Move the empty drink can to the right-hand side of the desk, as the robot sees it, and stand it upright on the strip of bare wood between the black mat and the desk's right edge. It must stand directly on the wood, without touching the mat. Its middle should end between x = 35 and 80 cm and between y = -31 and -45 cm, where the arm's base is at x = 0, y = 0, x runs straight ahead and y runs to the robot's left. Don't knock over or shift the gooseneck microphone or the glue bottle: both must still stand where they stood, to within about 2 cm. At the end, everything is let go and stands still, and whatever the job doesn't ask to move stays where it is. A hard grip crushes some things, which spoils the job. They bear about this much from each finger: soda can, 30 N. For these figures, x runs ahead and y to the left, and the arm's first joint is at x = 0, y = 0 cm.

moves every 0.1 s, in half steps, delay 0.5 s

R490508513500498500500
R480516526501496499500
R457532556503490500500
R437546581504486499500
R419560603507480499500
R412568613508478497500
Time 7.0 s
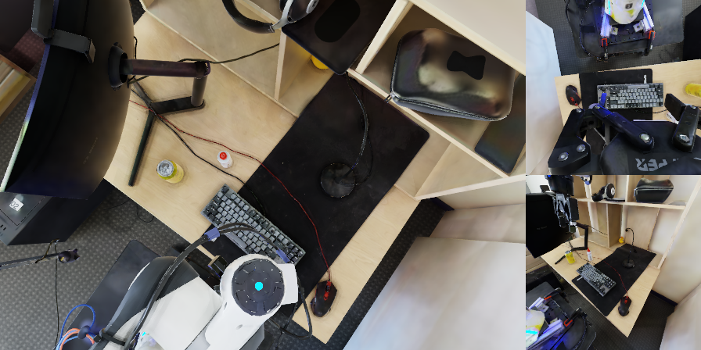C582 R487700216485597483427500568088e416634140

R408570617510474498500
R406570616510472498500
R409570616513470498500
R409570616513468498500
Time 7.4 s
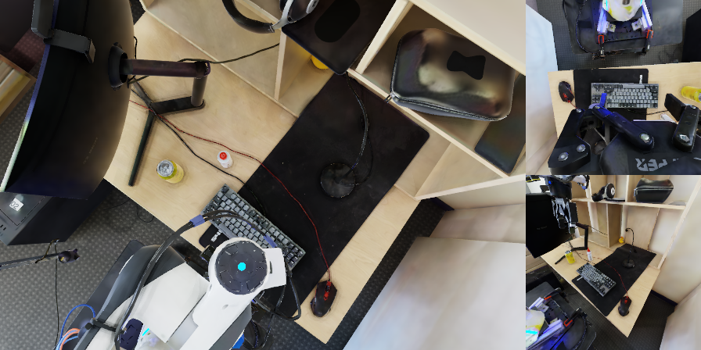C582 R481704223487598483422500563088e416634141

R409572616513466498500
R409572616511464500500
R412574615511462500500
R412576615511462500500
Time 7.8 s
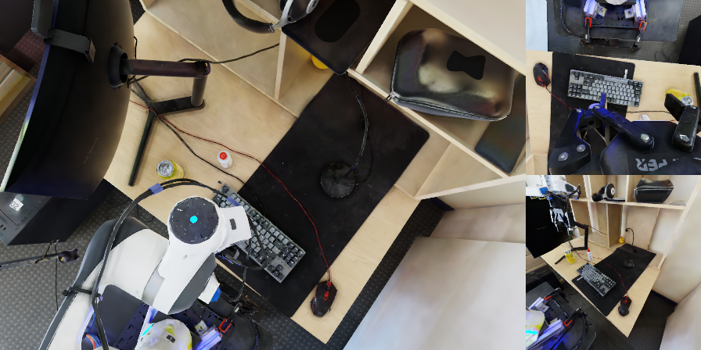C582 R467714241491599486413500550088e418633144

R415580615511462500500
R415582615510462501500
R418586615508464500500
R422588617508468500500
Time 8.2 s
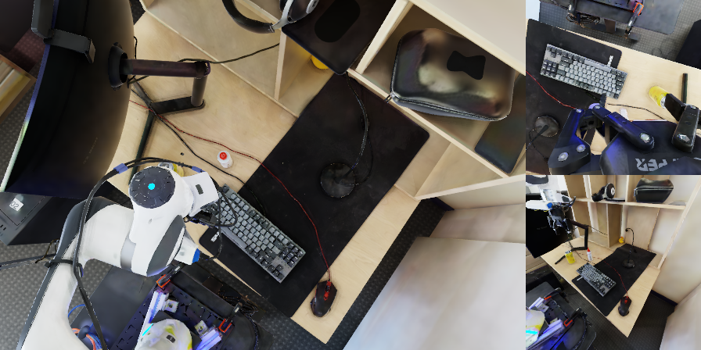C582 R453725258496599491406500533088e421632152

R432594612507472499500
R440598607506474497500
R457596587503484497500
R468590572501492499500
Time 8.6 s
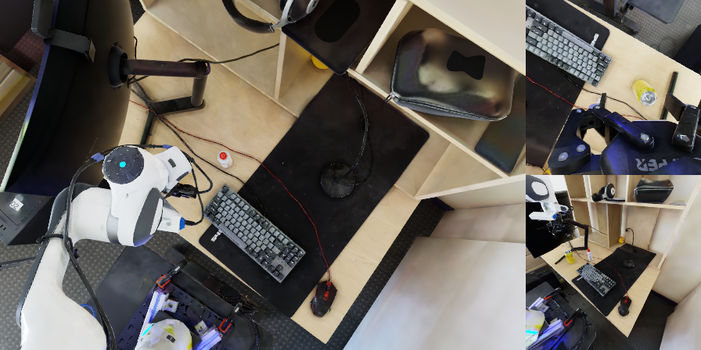C582 R439738273499600496401499515088e424632163

R482570553
R491552538
R497528528
R500510523
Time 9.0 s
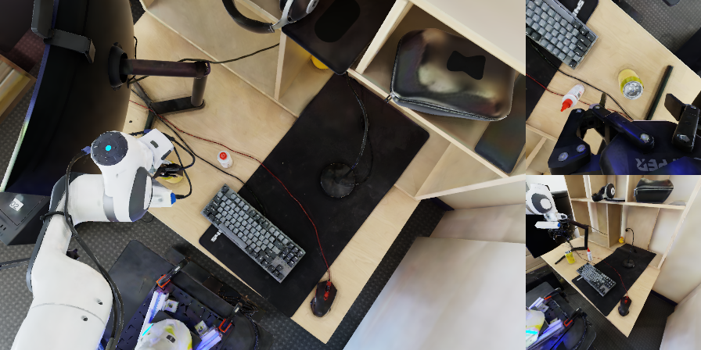C582 R428752287499600500400499500088e428634178

R502498518
R502494516
R502494516
R500496511
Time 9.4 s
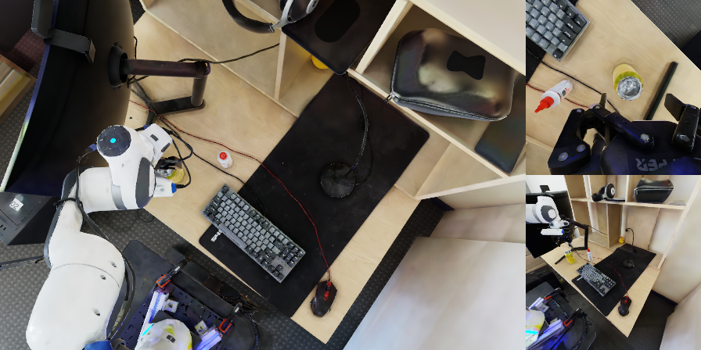C582 R425764292498600499400498497088e430638189

R501500507
hold
hold
hold
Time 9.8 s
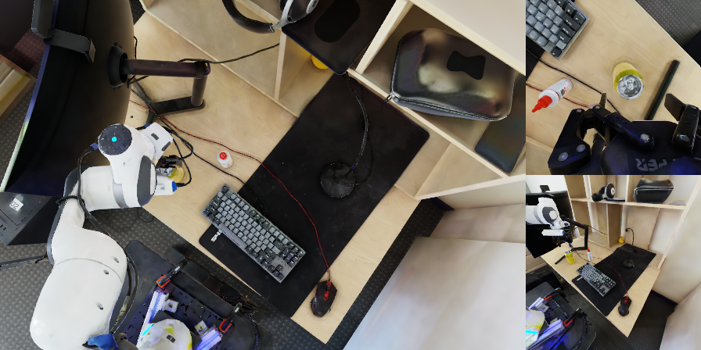C582 R425765293499600500400499498088e431639191

hold
hold
hold
R501518496
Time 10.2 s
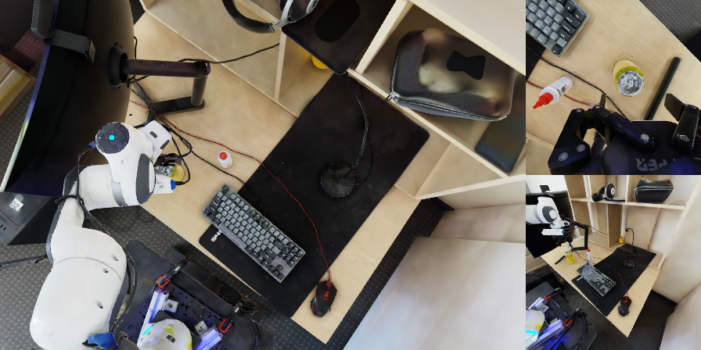C582 R424764295500600501400500498088e431639191

R501536496
R500564494
R500584492
R498590490
R498586490
R499578493
R499570496
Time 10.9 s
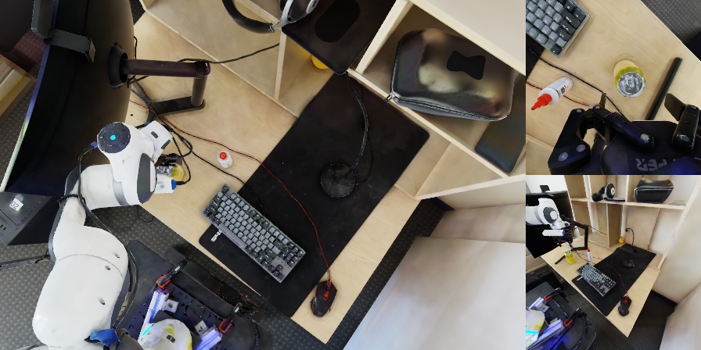C582 R425767295500600500400500498088e431640193

R500556494
R500546494
R499530496
R499518496
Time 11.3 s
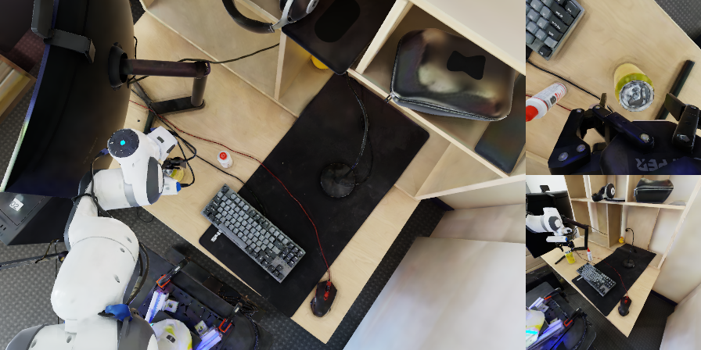C582 R425778294500600500400500498088e433643199

R499508496501500499476
R500502497501500499476
R500500497501500499479
R500500497501500499489
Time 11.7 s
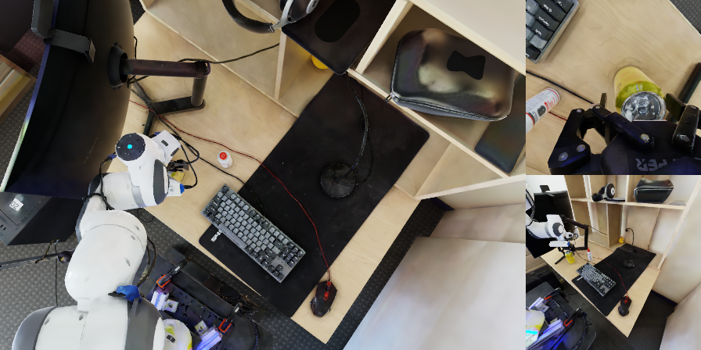C582 R425788294500600499400500498088e434647204

hold
hold
R501500496
R501500496
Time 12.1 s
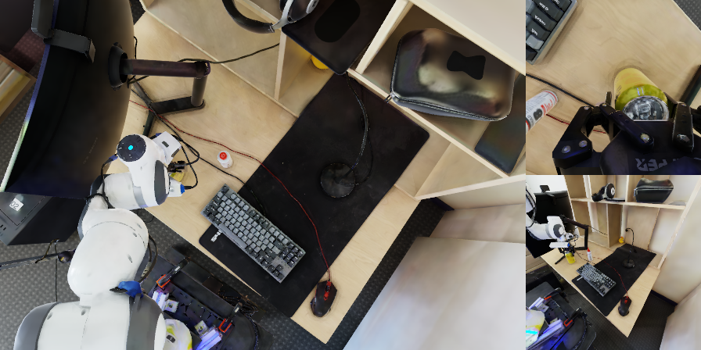C582 R425790294500600499400500498071e434648206

R500500494
R500500494
R500500494
R500484494
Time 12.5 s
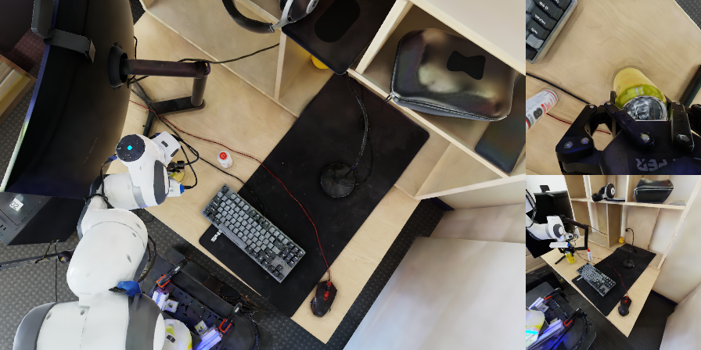C582 R425790294500600500400500498065e434648206

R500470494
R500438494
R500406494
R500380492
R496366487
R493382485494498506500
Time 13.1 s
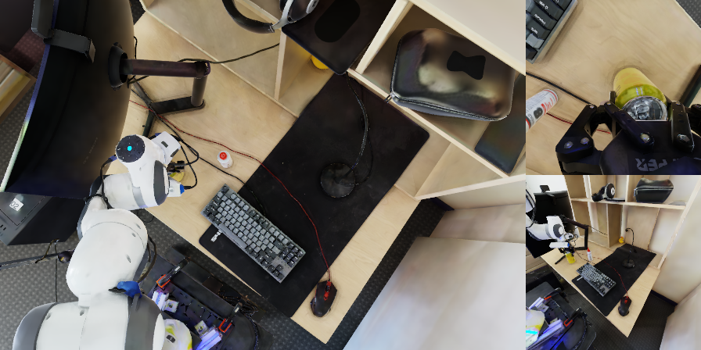C582 R425789294500600500400500498065e434647205

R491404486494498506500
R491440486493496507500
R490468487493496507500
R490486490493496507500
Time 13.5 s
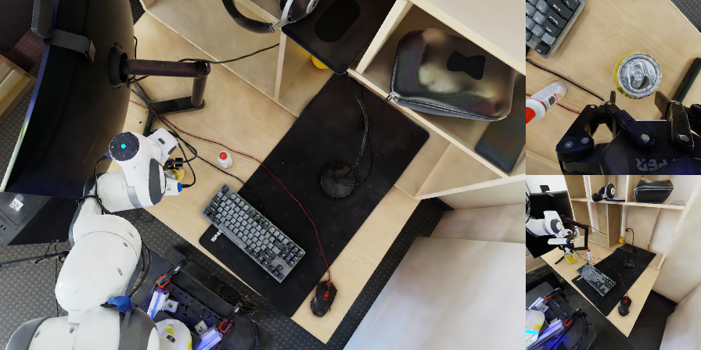C582 R426779296502600502400502499064e432644200

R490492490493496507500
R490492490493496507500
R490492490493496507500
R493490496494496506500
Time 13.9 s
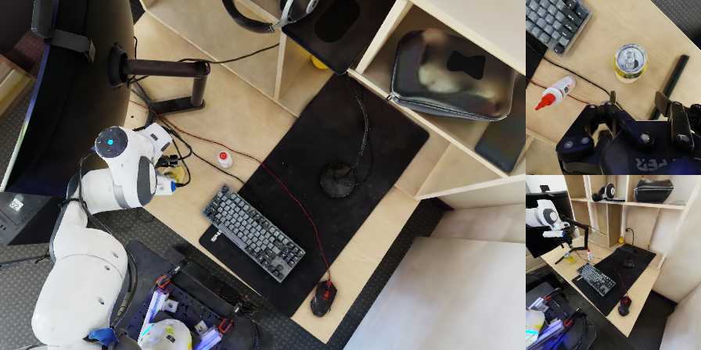C582 R426767295503600503400503500064e430639192

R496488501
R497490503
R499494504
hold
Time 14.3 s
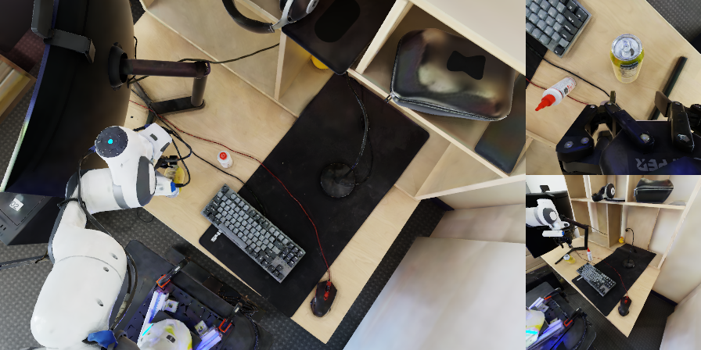C582 R426766294503600502400503499064e430639191

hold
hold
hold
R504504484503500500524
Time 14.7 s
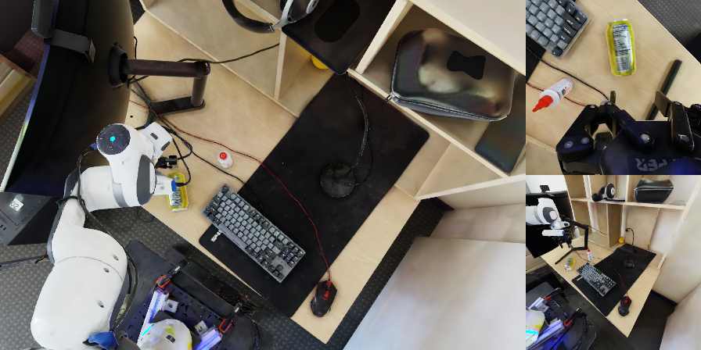C582 R425765294500600500400500498064e431639191

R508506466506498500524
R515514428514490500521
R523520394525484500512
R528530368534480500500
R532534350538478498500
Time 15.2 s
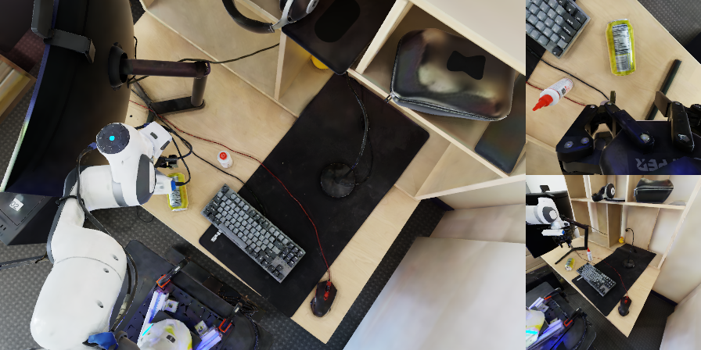C582 R425765294500600500400500498066e431639191

R534538362534482494500
R533540381530486493500
R527536421521492493500
R518534453514496494500
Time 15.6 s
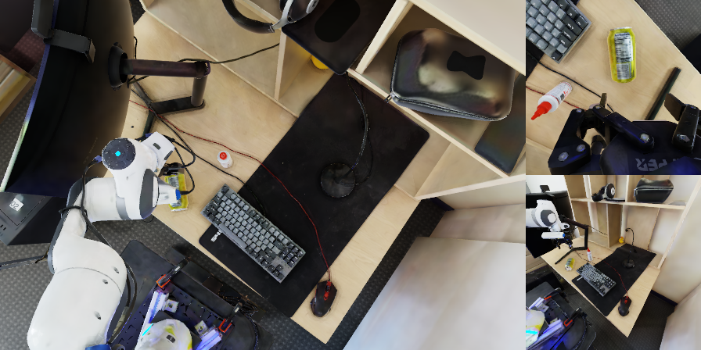C582 R426768287498600504400498492088e429637185

R511520480510498496500
R506510494508498497500
R504506501507500499500
R503504503507500499500
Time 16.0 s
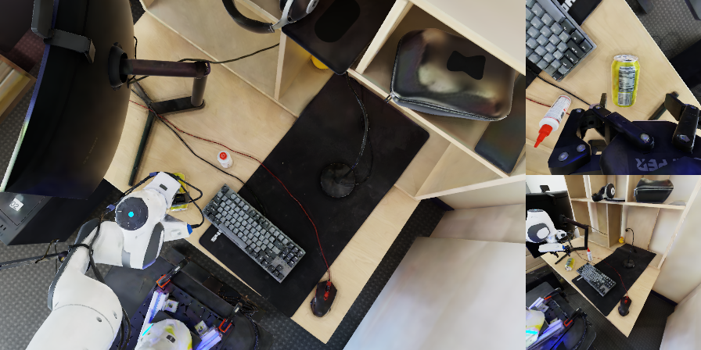C582 R429775269496598517401499483088e426633173

R504504501507500499500
R503506500506500497500
R503506500
R501504499
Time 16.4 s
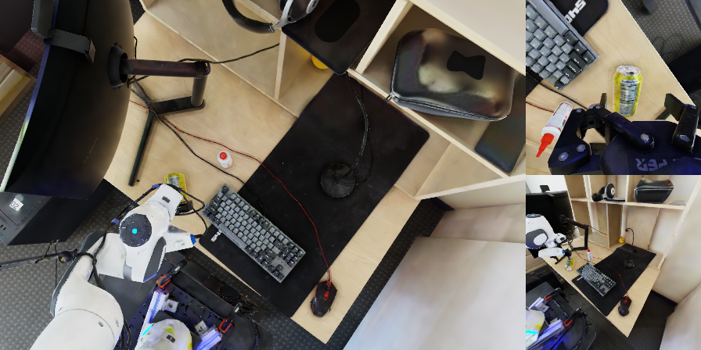C582 R430778264497598520402501482088e426633172

hold
hold
hold
hold
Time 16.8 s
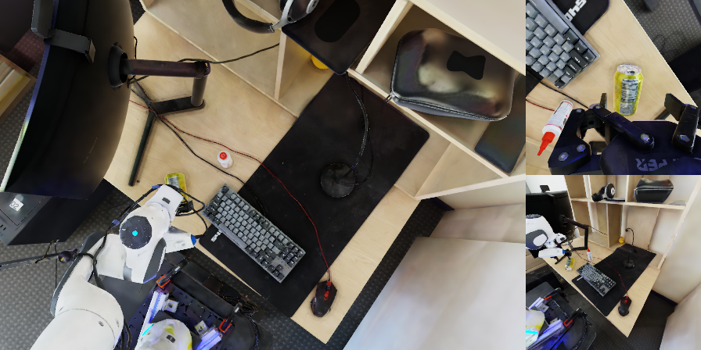C582 R431778265497598521402501482088e426633172

hold
hold
hold
hold
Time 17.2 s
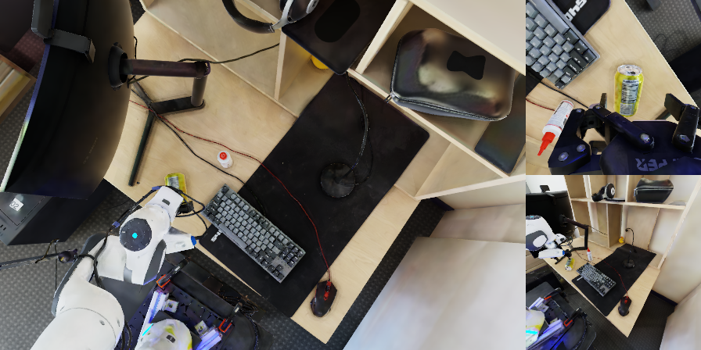C582 R431778264498597522402502482088e426633173

hold
R501518504
R503538511
R503564517
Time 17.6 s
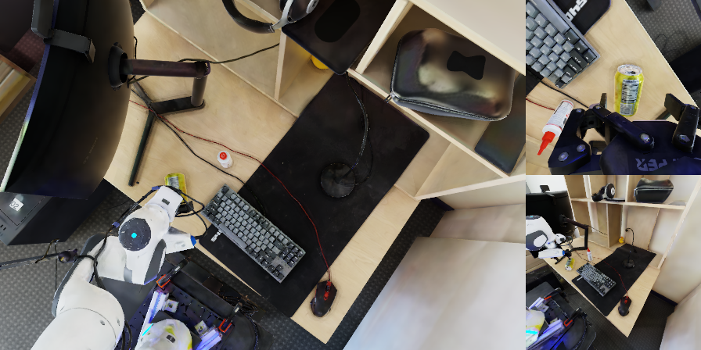C582 R431778265498597522402502482088e426633173

R504584521
R504572521
R503570525
R499564530
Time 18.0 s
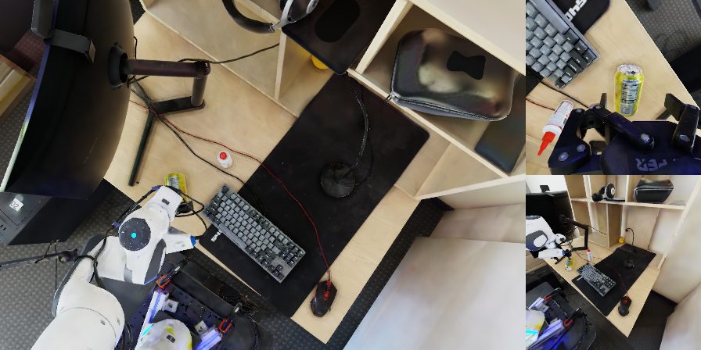C582 R431779265498597522402503482088e426634174

R495550528
R493546527
R495542526
R496536524
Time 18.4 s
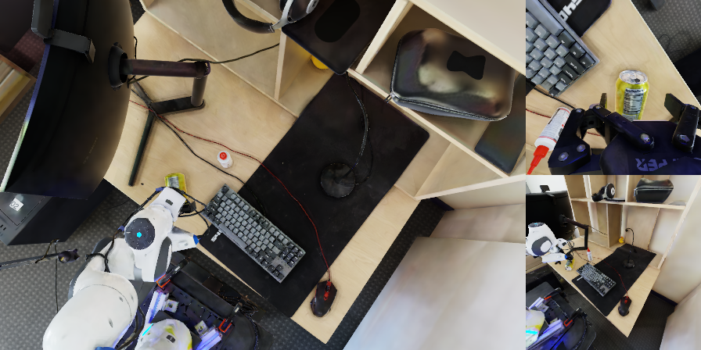C582 R431788265499597522402503482088e430636184

R497534523
R499526518
R499524518
R499522518
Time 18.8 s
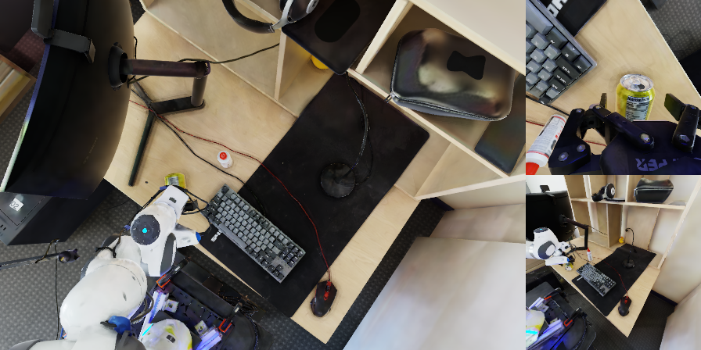C582 R431794267498598522402502482088e431640193

R499522518
R497518517
R499516516
R499514516
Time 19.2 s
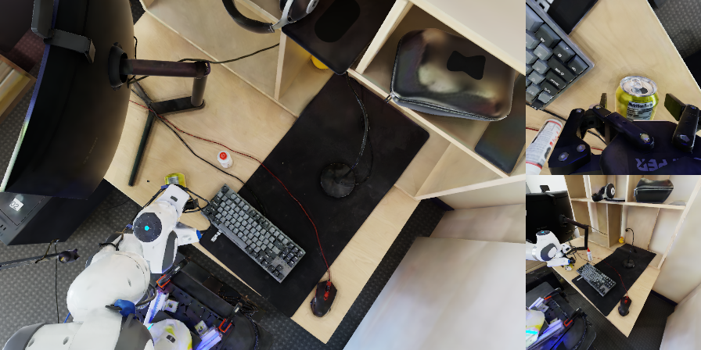C582 R431799268498598522402502482088e432643198

R500510514501500501476
R500506514501500501476
R499504513501500501479
R500504511500500500489
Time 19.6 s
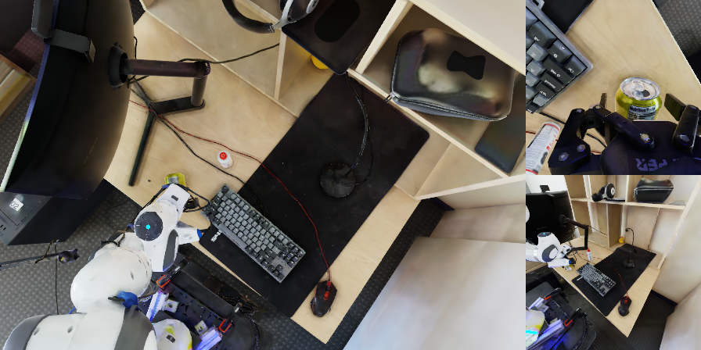C582 R431802269498598522402502482088e432645201

R500504511
R502504510
R501504507
hold
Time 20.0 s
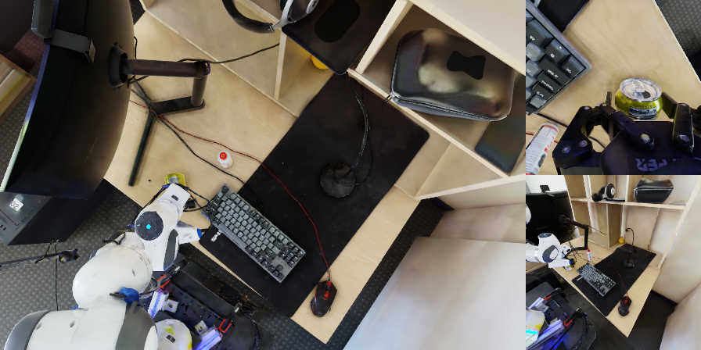C582 R430803269498598522402502482070e432645202

hold
hold
hold
hold
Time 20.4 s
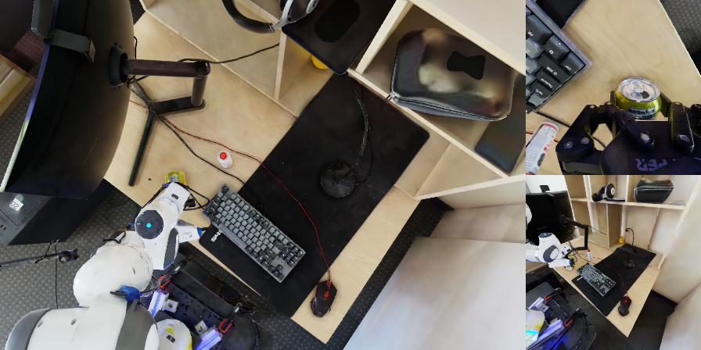C582 R430803270498597522402502482065e432646203

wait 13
R499486499
R499474499
R499450499
R499424501
R499396501
R499374501
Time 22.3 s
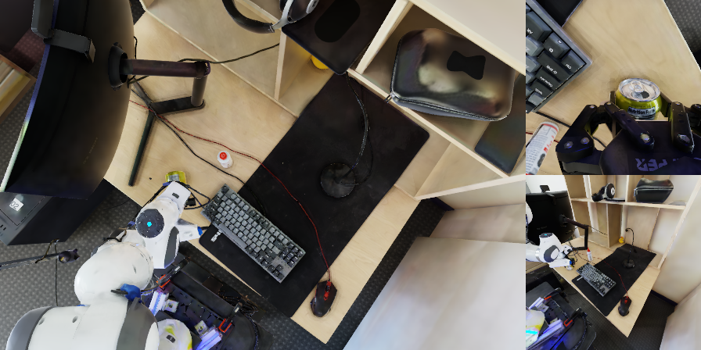C582 R431803271498597522402502482065e432646203

R503368494506502500500
R506370489507500499500
R507392484506500497500
R507416484
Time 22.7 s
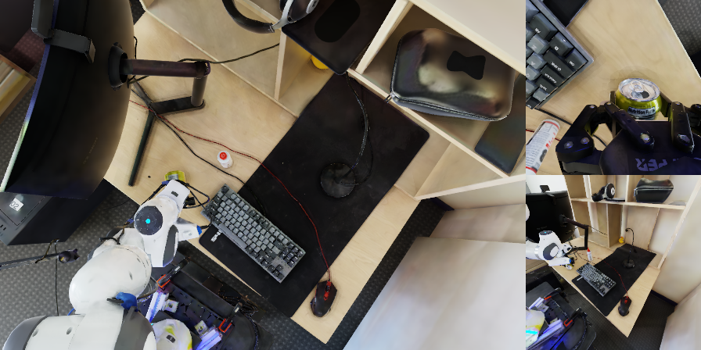C582 R431801270498598520402502482065e432644201

R507446484
R508470489
R508484491
R507490493
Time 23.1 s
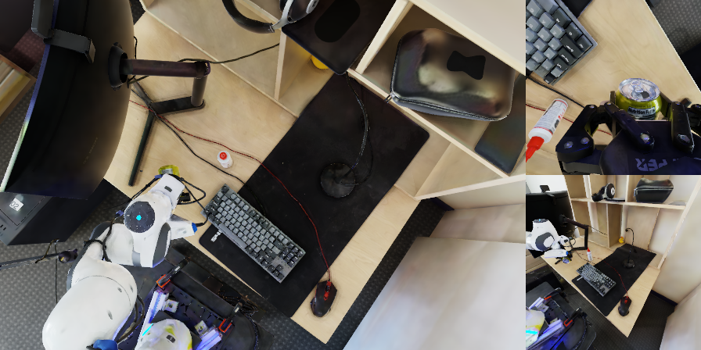C582 R430783272497598521402501482065e429636184

R507492496
R506490497
R507490499
R504492499
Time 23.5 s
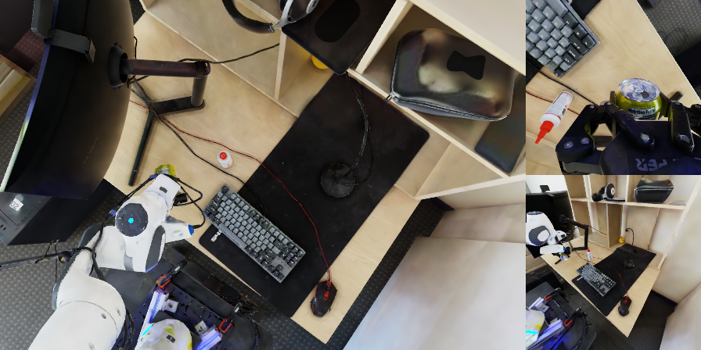C582 R430775271498598521402502482065e427634175

R503494500
hold
hold
hold
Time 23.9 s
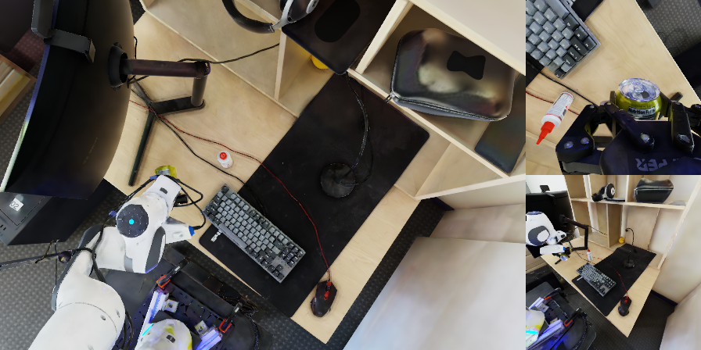C582 R430775271498598521402502482065e426633174

R500502503
R499502504
R499502504
R500502503
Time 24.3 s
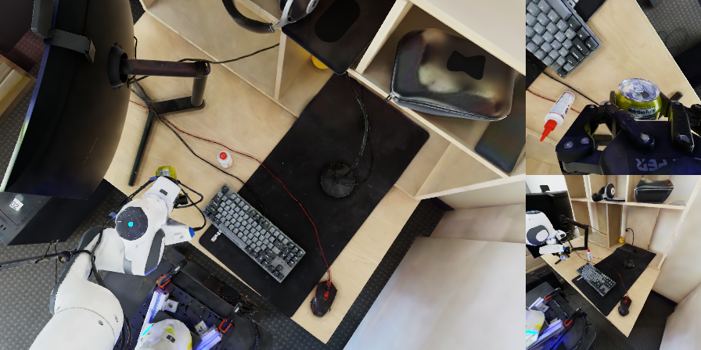C582 R431774270498598522402502482065e426633173

R500504503
R499504501
R513490496
R527476493
R561450478493496496500
R592426464484494490500
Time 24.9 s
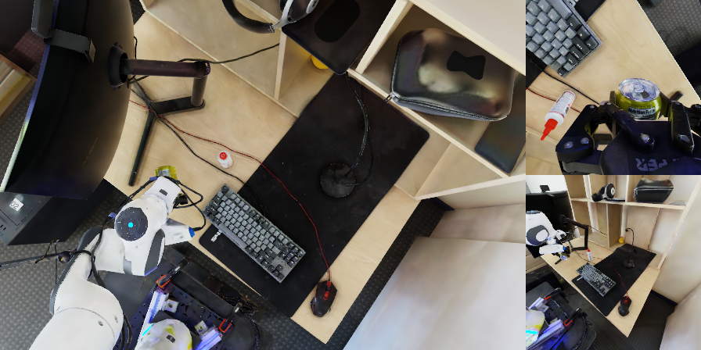C582 R431774270498597523402503482065e426633172

R623412449473490485500
R642406443466486478500
R655416439459482474500
R662430437453480471500
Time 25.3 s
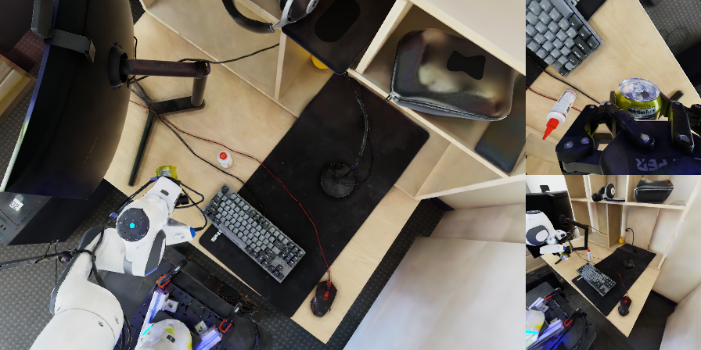C582 R432773270498597523402503482065e426633171

R666450436447478468500
R670462437444478465500
R673476440442478465500
R678486444439478462500
